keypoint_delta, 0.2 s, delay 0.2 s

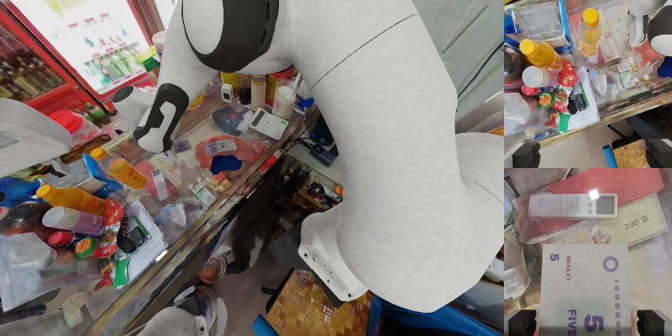R -347 587 413, 6 100 3, -49 0 87, 76. L -355 239 103, 1 100 -1, 86 -1 51, 78. Camera 600, 0 88 48, 100 0 0

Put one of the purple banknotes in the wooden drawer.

R500500501499501504504501496
